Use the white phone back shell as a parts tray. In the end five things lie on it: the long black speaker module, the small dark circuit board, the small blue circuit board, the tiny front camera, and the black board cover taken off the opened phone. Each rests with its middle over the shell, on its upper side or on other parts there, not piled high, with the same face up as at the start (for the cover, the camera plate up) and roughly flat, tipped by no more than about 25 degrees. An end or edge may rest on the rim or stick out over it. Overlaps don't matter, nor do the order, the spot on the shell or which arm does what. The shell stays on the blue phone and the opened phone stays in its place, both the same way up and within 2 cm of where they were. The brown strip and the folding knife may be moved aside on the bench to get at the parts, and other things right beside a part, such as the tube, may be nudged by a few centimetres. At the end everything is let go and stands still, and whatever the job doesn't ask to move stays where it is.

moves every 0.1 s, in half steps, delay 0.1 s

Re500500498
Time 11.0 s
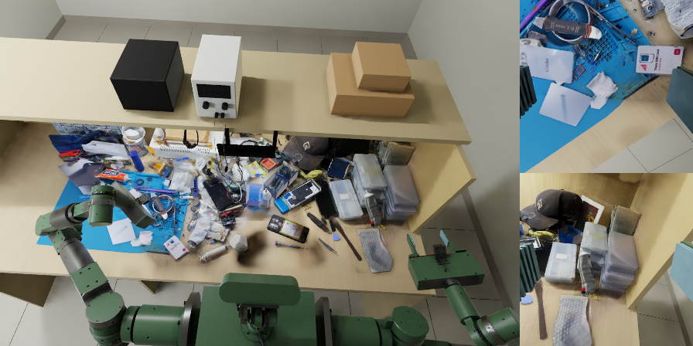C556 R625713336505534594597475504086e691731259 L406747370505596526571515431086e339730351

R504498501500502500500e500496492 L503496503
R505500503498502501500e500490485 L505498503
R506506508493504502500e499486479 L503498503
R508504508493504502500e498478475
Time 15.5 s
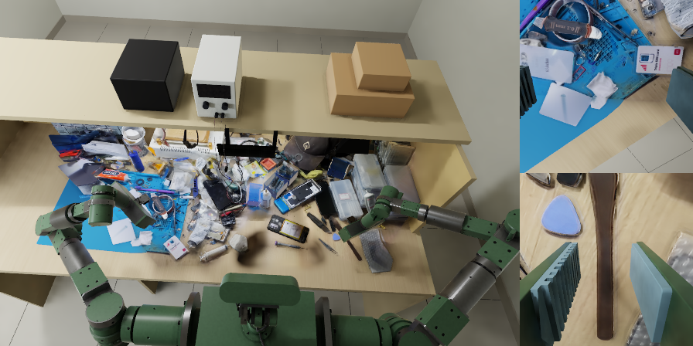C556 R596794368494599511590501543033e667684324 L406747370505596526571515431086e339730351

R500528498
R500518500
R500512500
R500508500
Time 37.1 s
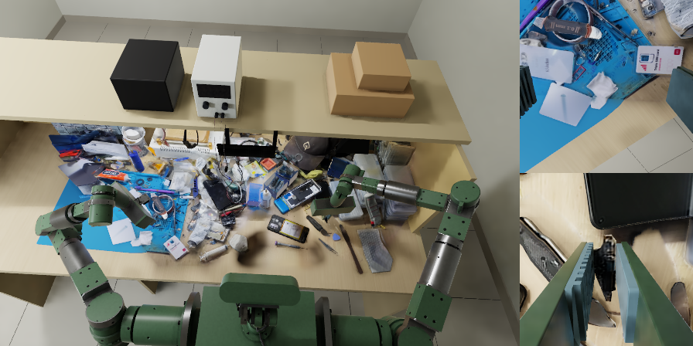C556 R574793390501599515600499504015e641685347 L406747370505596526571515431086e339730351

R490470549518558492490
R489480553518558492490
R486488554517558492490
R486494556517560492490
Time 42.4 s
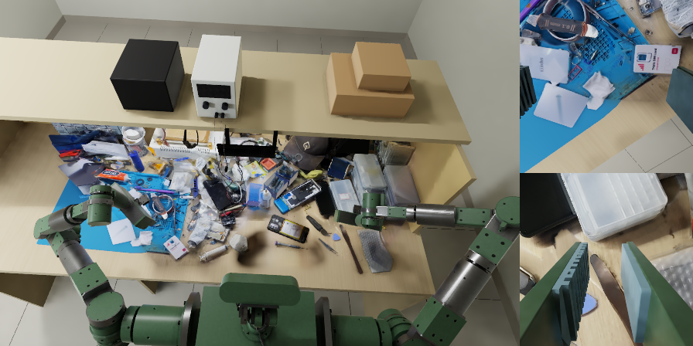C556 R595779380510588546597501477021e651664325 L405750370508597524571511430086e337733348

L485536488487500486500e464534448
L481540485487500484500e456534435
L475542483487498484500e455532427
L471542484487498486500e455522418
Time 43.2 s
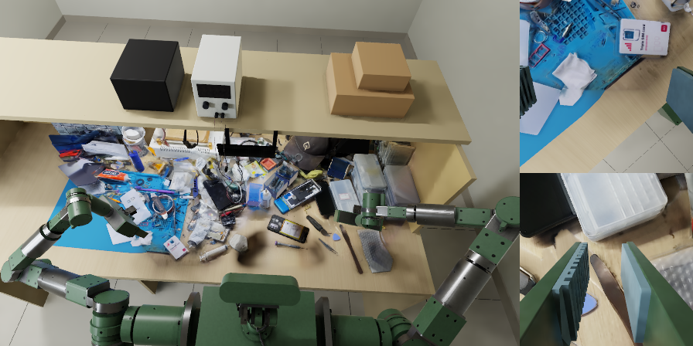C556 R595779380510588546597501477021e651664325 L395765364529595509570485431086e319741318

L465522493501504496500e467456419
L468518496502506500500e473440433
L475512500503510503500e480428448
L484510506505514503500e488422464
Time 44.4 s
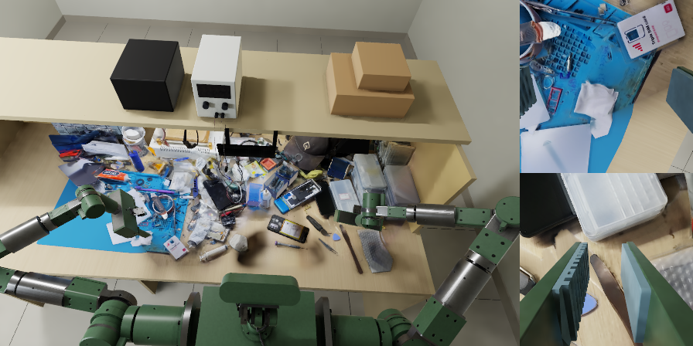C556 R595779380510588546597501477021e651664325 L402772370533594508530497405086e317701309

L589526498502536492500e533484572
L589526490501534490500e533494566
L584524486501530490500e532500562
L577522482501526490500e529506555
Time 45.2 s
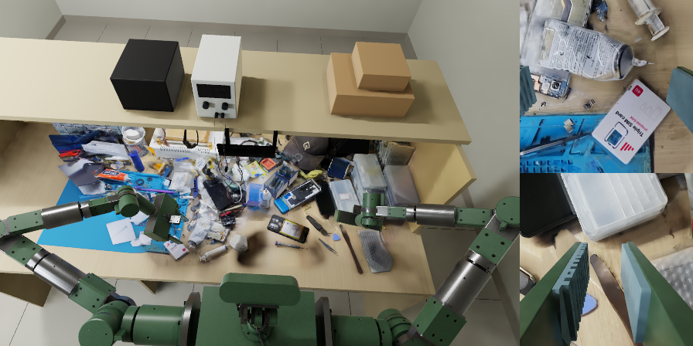C556 R595779380510588546597501477021e651664325 L434780367547588494488499401086e328700332

L507502498e504502507
hold
hold
hold
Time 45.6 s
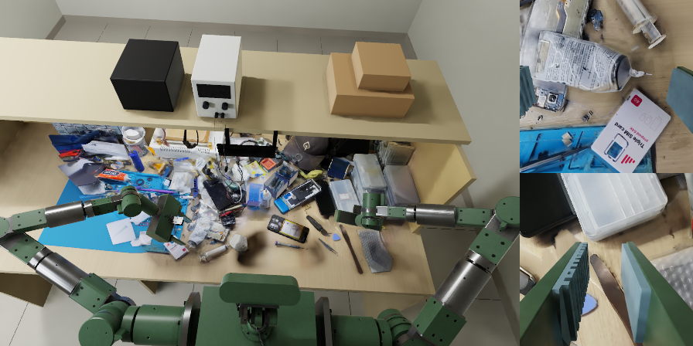C556 R595779380510588546597501477021e651664325 L436780366548588492485499401086e330700335

hold
L489522512503504519460
L480542524509510537460
L479550526512516550460
L480554524512518559469
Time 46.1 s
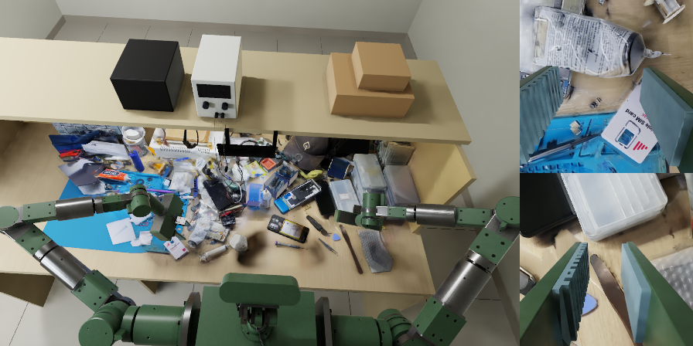C556 R595779380510588546597501477021e651664325 L434786369531595494480500402044e337695342

L488546515510516544482
L495536505506510524494
L498520501503504511500
L500506500
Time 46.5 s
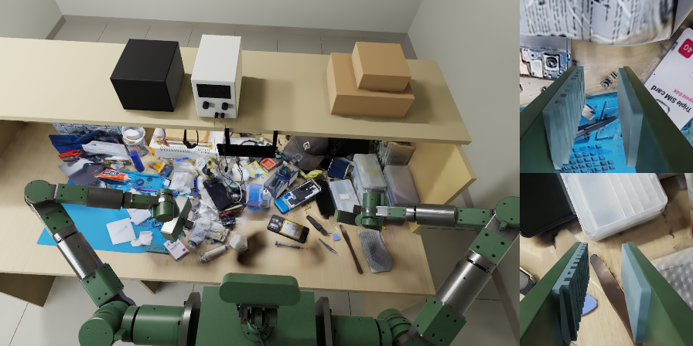C556 R595779380510588546597501477021e651664325 L431794372503600499472500404021e355686355

hold
hold
L501514496500504500500
L502528490500508500500
L502528492
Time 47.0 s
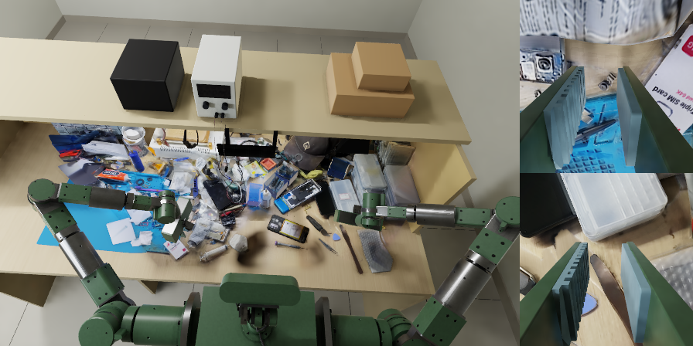C556 R595779380510588546597501477021e651664325 L431797372502600499470500405021e356687356

L500522498
L500514500
L500508500
L498506500
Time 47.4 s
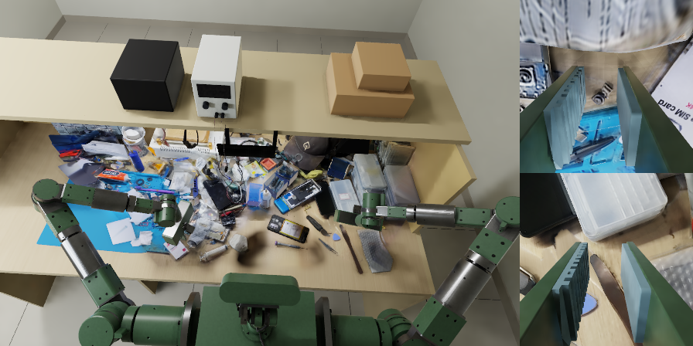C556 R595779380510588546597501477021e651664325 L431801371502600499468500405021e357690357

L496506501
L498504501500500500487
L500500502500500500487
L500500500500500500495
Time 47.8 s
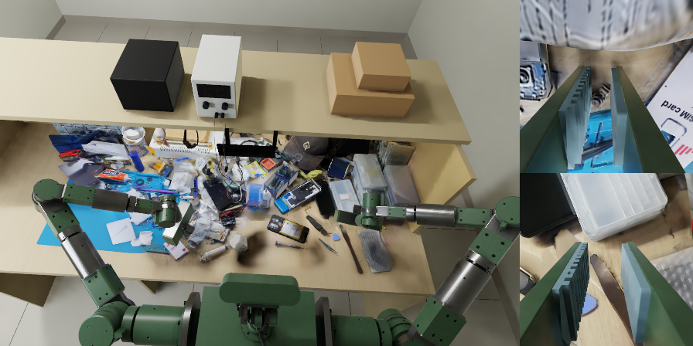C556 R595779380510588546597501477021e651664325 L431801372502600499468500405013e357690358

L500502498500500500495
L500502500500500500495
hold
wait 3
L505500497500486500490
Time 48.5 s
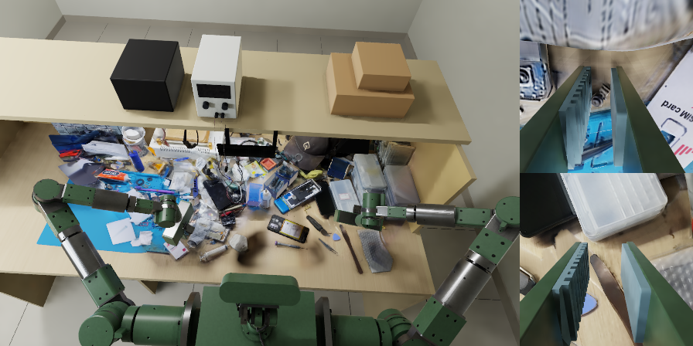C556 R595779380510588546597501477021e651664325 L431801372502600499468500405013e357690358

L509500498500474500490
L508500500500468500490
L508500500500462500490
L506500500500476500490
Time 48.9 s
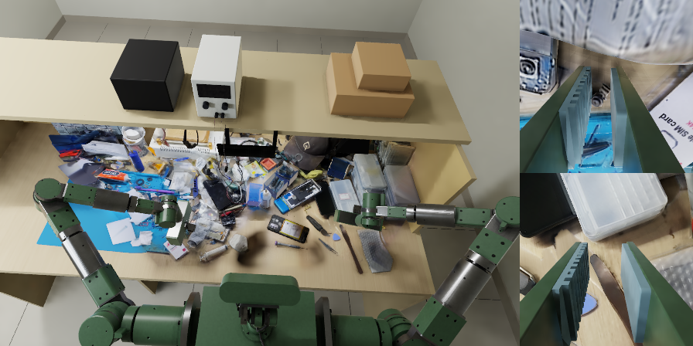C556 R595779380510588546597501477021e651664325 L432801372502600500489501401013e358690358

L502502499500490500490
L500500500500496500514
L500500500498500500505
hold
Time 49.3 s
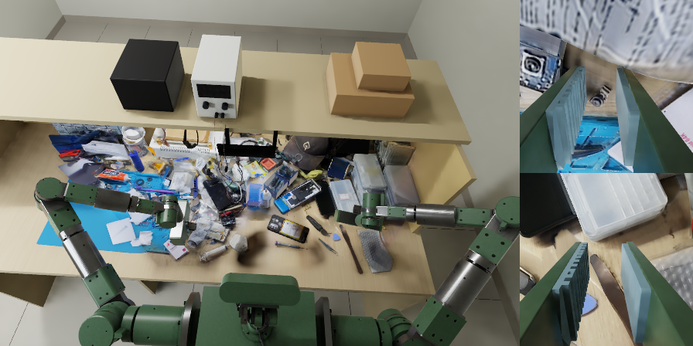C556 R595779380510588546597501477021e651664325 L432801372502600501497501400020e359689358

hold
hold
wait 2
L498500500500524500500
L496502499500550500500
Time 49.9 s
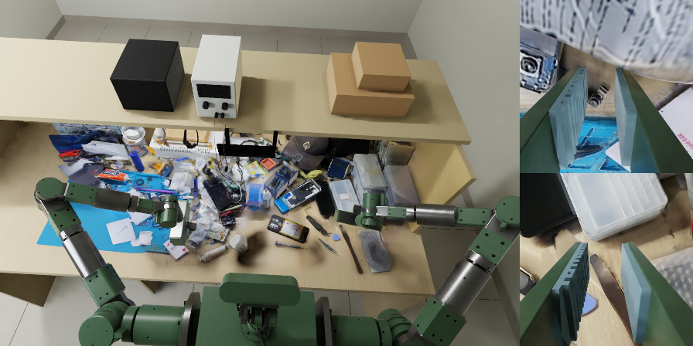C556 R595779380510588546597501477021e651664325 L432801372502600500493500400018e358690358

L496502499500556500500
L498502500500556500500
L498502500500538500500
L500500500500500500500
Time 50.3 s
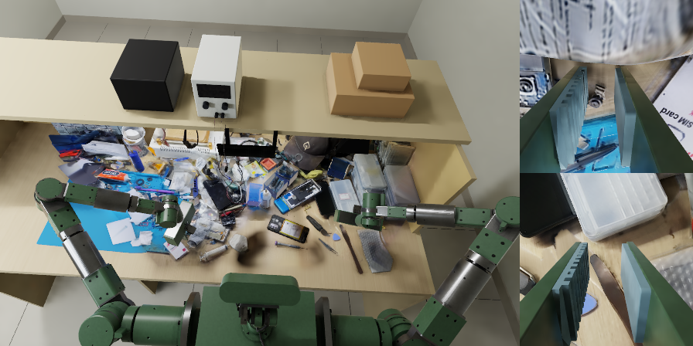C556 R595779380510588546597501477021e651664325 L432801371502600499461500408018e358690358

L500500500500500500500
L506502500500522500500
L509498498
hold
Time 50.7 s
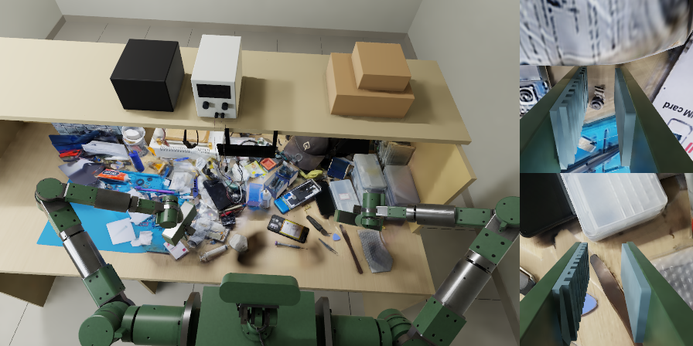C556 R595779380510588546597501477021e651664325 L432801371501600499456500410018e358690359

hold
hold
L497500503
L494500507
L497500505
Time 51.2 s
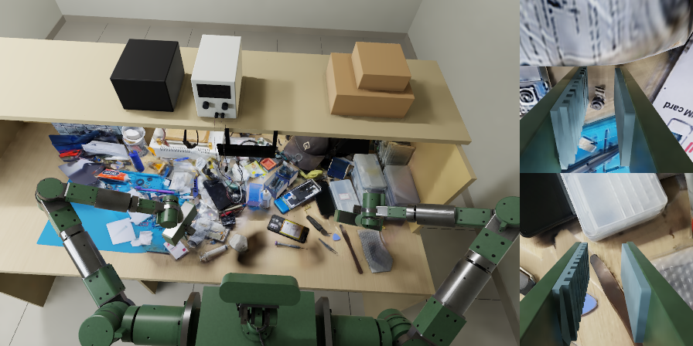C556 R595779380510588546597501477021e651664325 L432801371501600499455500410017e358690359

hold
L500502500500500500490
L500502502500500500490
L500500502
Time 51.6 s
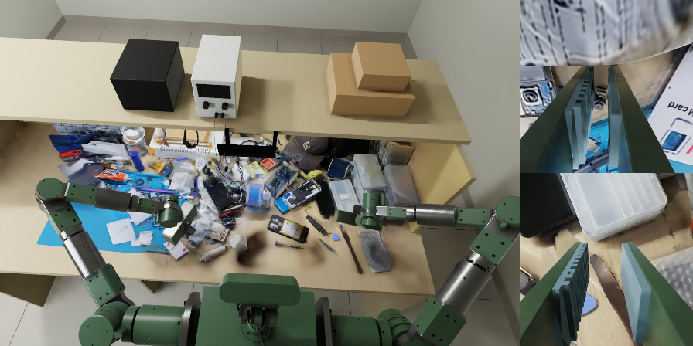C556 R595779380510588546597501477021e651664325 L432801372502600499455500411009e358690359

hold
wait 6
L500474498
L500446498
L521424499500496498500
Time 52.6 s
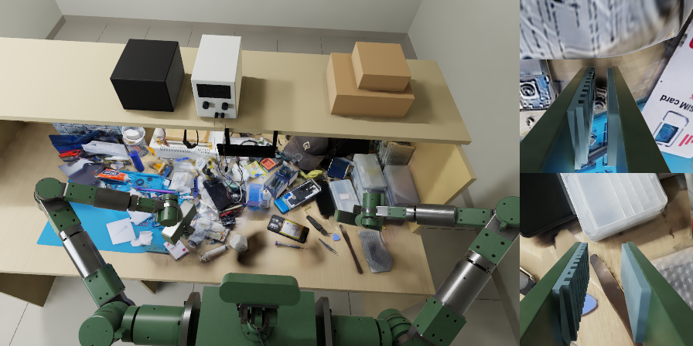C556 R595779380510588546597501477021e651664325 L432799371501600498455499411008e359688358

L542412498500492498500
L576434494504474493500
L606460490504456484500
L616482488502452482500
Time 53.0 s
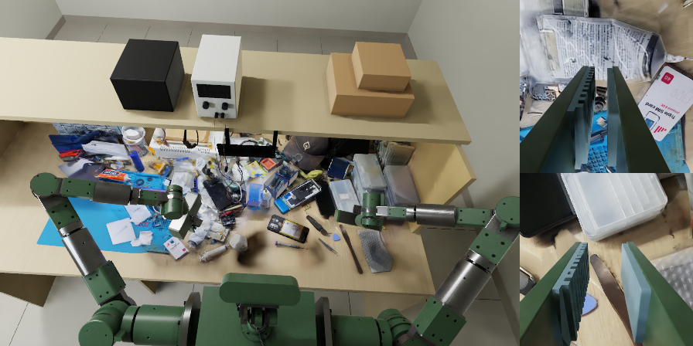C556 R595779380510588546597501477021e651664325 L444783371506600501471502404008e365678356

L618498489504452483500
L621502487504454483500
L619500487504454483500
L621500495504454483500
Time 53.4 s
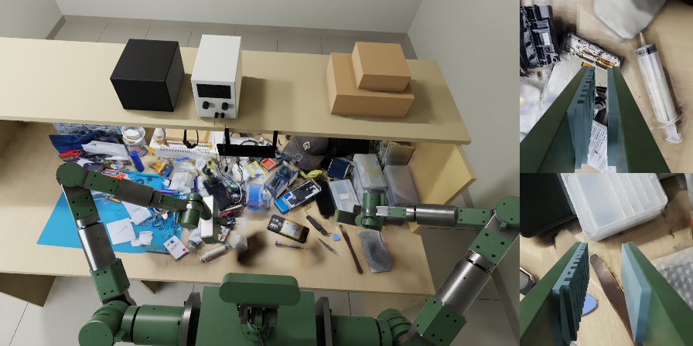C556 R595779380510588546597501477021e651664325 L470782368518598508511506401008e384672361

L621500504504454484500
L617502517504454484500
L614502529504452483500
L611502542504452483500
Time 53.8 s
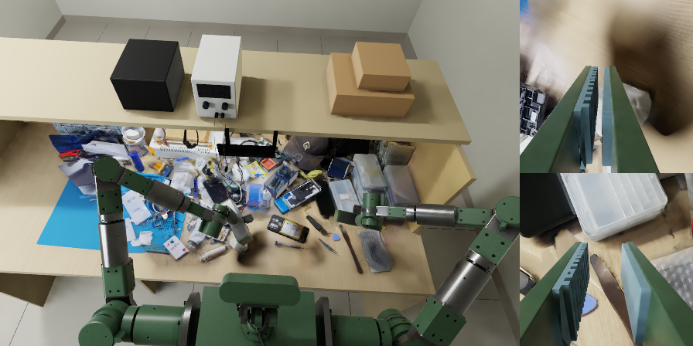C556 R595779380510588546597501477021e651664325 L496782371526594520548506412005e406668362

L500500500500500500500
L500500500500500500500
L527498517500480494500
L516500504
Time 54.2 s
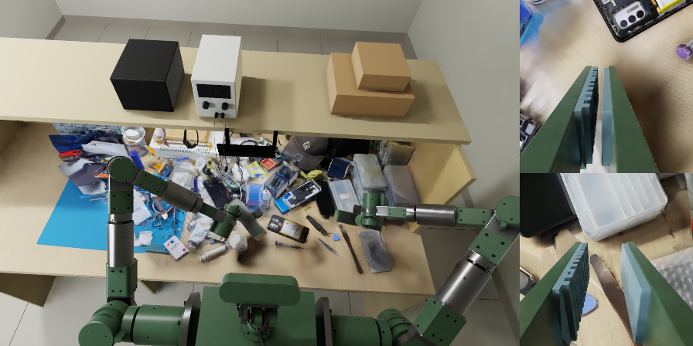C556 R595779380510588546597501477021e651664325 L505782375527593526560504420005e414668362

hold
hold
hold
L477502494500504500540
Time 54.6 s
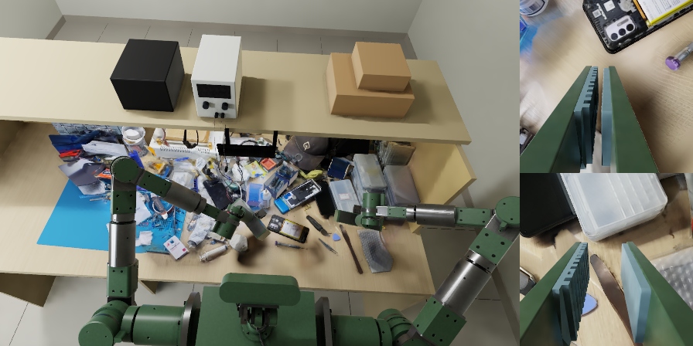C556 R595779380510588546597501477021e651664325 L506781375528592526560504420005e415668362

L454502486498508500540
L438498484498512500540
L428498482497512497540
L432500483497510497525
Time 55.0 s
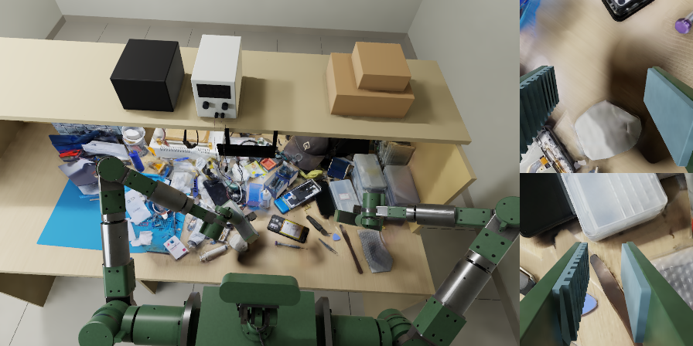C556 R595779380510588546597501477021e651664325 L495782372530593522555503416066e405668362

L439498487498510500506
L452498488498508500500
L463500491498504500500
L481500495
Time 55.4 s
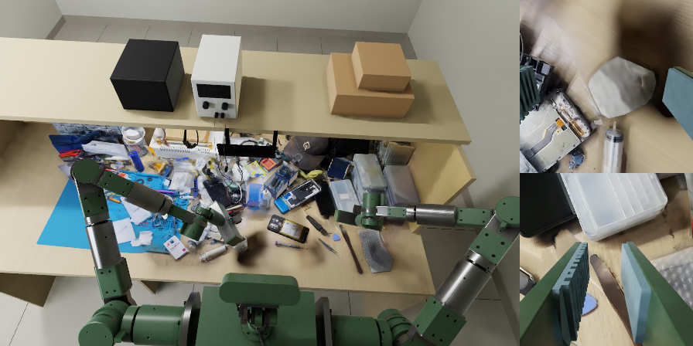C556 R595779380510588546597501477021e651664325 L484782368532593518549501413081e391669361

L496500499
L500500500
hold
L491508496500530502460
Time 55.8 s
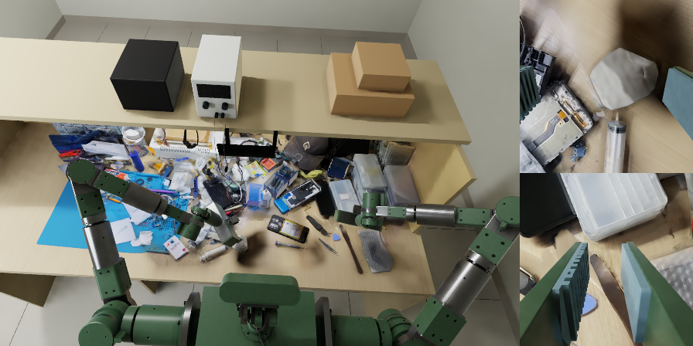C556 R595779380510588546597501477021e651664325 L482782368532593518548500412081e388670361

L484516490499558504460
L482520489499560504460
L482520489499558504468
L484522492499560506481
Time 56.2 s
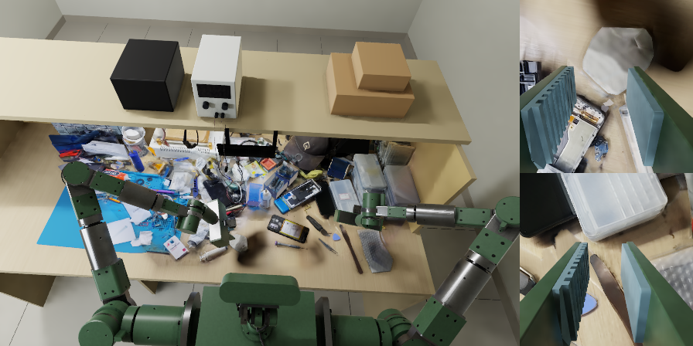C556 R595779380510588546597501477021e651664325 L479785366533594505508502400027e383675362

L485524492499560506494
L487526493499560506500
L487528495499562506500
L490530498499542504500
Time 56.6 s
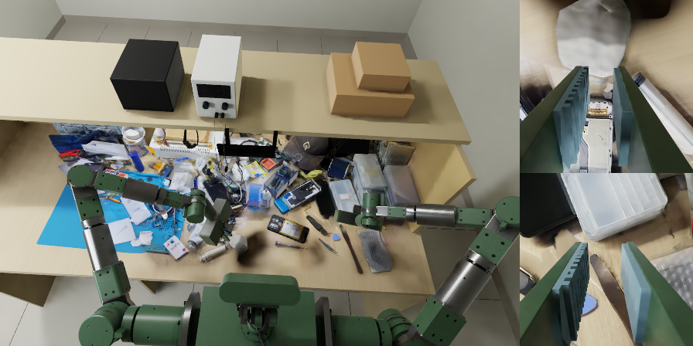C556 R595779380510588546597501477021e651664325 L475790365527596489461501408016e380685367

L492530500500518502500
L496516501500508502500
L498504500
hold
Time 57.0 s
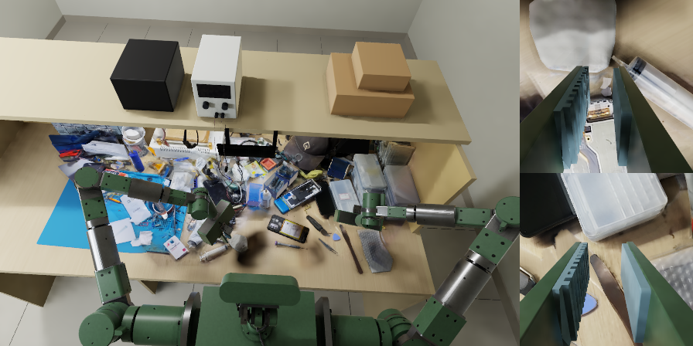C556 R595779380510588546597501477021e651664325 L474794365524596485448500415016e381691369

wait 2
L502508500
L504516501
L504520501499500498500
L502520500
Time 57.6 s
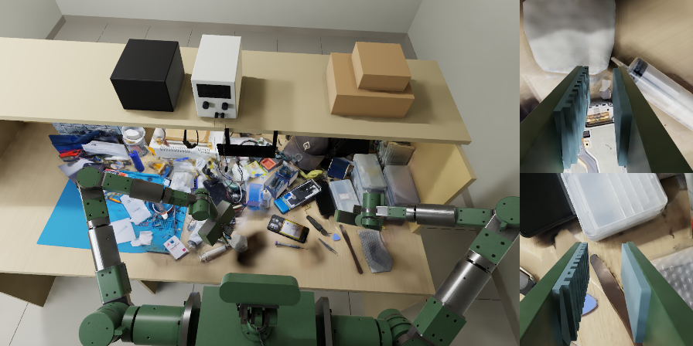C556 R595779380510588546597501477021e651664325 L474795364524596484447499415016e381692369

L500516498
L500510498499500498500
L497506495497500495500
L495502495
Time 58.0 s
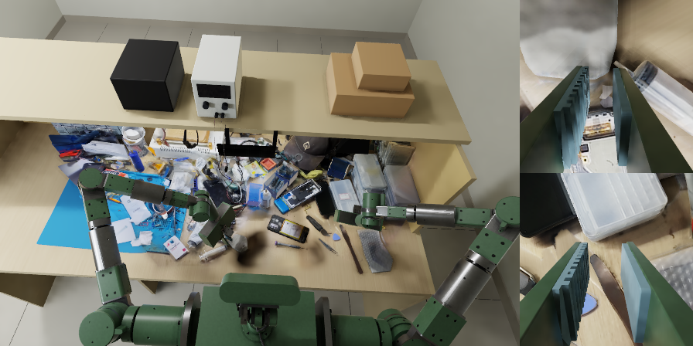C556 R595779380510588546597501477021e651664325 L475799364526595483448499415016e381694370

L497500495497500497500
L497500495
hold
hold
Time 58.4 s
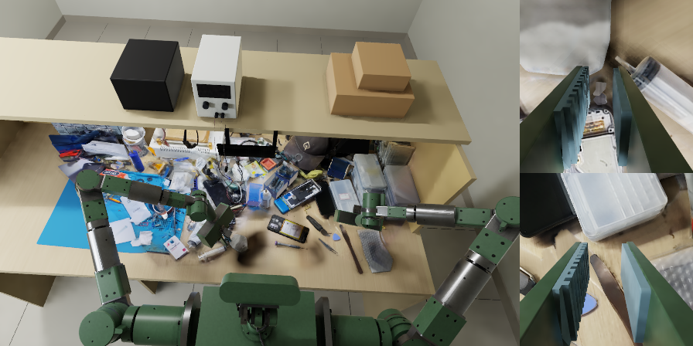C556 R595779380510588546597501477021e651664325 L474800364527594482447499415016e379696370

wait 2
L500504502
L499508504
L500508502
L500506500
L502502500500500498492
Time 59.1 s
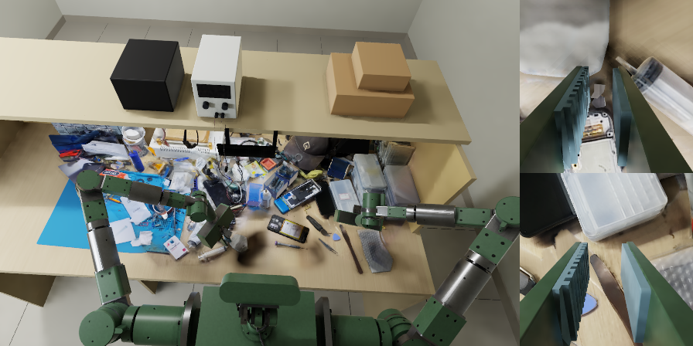C556 R595779380510588546597501477021e651664325 L474800363528594481447499415015e378697370

L500502500500500498492
hold
hold
hold
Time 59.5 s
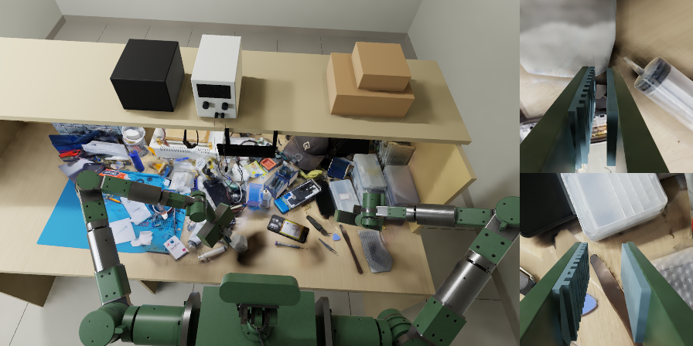C556 R595779380510588546597501477021e651664325 L475800364529594482448500415008e378697370

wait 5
L507478498
L512458495
L537470485500486500500
L564482475500474500500
L569492470500460500500
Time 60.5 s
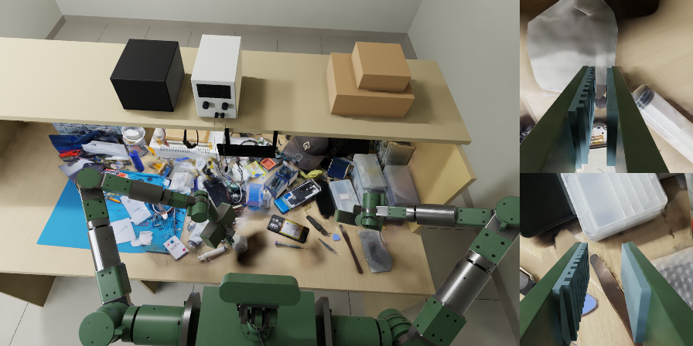C556 R595779380510588546597501477021e651664325 L480795361530594484455499411008e383692369

L569498472502446500500
L569498472502446500500
L569498472502446500500
L569498472502444500500
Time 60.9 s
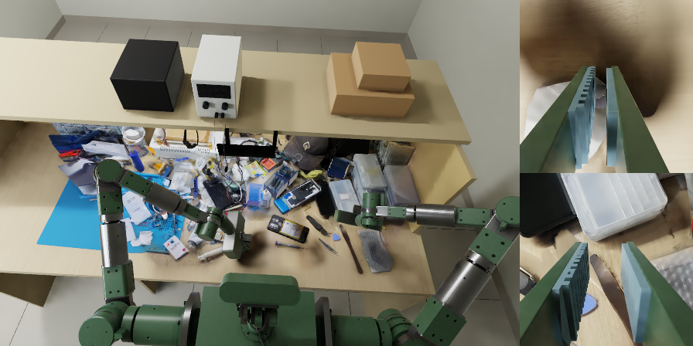C556 R595779380510588546597501477021e651664325 L495795355534594497496499400008e403679368

L569498472504446501500
L565504471502458500500
L563508471502470500500
L544516480502486500500
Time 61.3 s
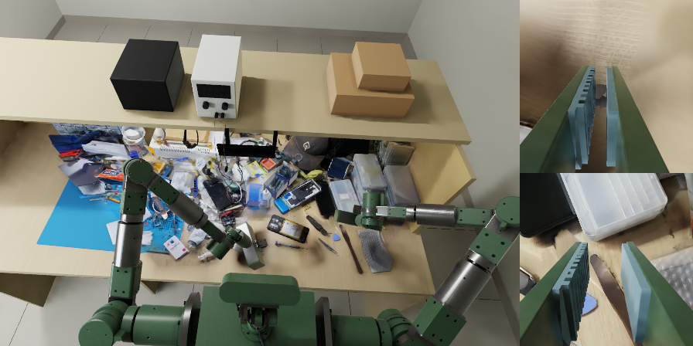C556 R595779380510588546597501477021e651664325 L509795350531594511534500406008e425673364

L528526486
L514524493
L503518497
L500512500
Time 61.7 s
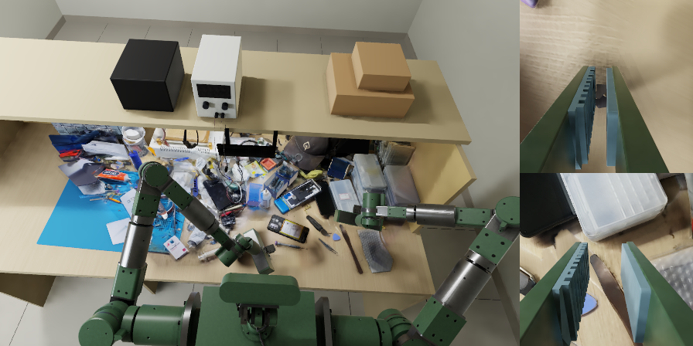C556 R595779380510588546597501477021e651664325 L514799347531594513537500407008e433677364

L500508500
L500502500500500500510e496510507
L502500500500500500510e495508505
hold
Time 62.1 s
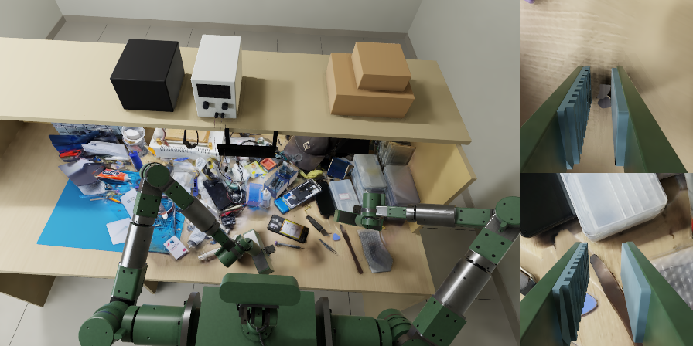C556 R595779380510588546597501477021e651664325 L514800348531594514536501407015e433679365

hold
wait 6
L500486498501500494500
L500472498503500488500
L501474502508500475500
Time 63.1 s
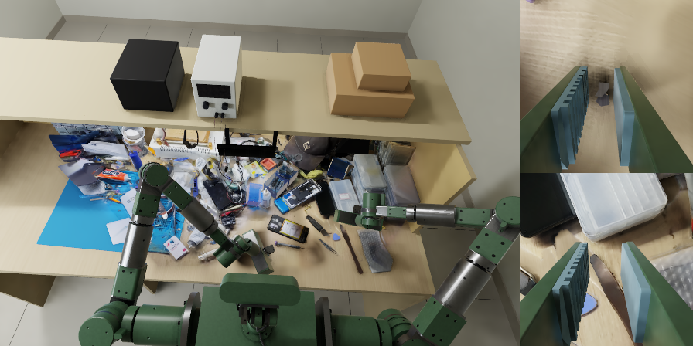C556 R595779380510588546597501477021e651664325 L514799347533593514537501407017e430681366

L503482503513502466500
L500486498515502465500
L500484498514502462500
L497486497514502462500e408648530
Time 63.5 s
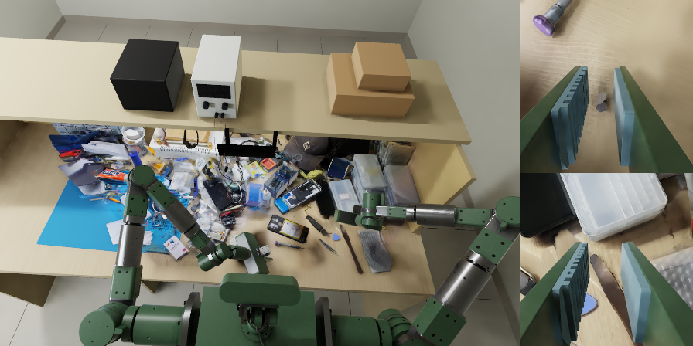C556 R595779380510588546597501477021e651664325 L515794347555580522535501407017e415698374

L493490496514500462500
L493498494512500462500
L493506494511500464500
L495514497509500471500
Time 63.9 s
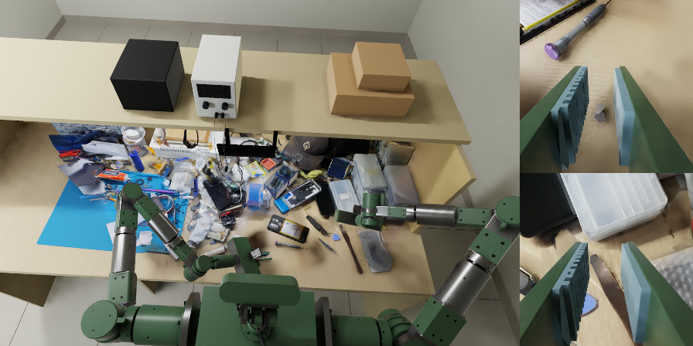C556 R595779380510588546597501477021e651664325 L515792346576558528535501406017e397729377

L496518499507500479500e443606465
L496512499502500490500
L498506500
hold
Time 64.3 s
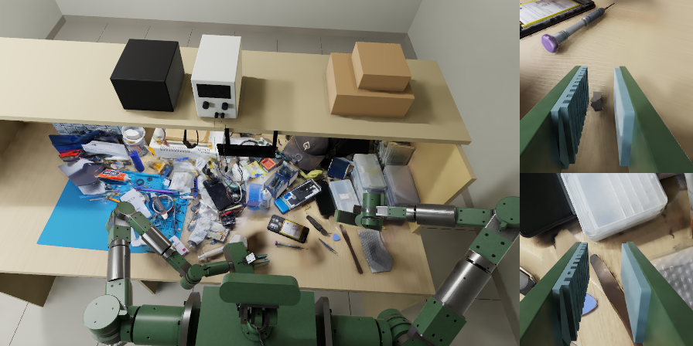C556 R595779380510588546597501477021e651664325 L513796345582548530535500406017e386748372

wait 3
L503504505
L508508510
L504512507
L501512502
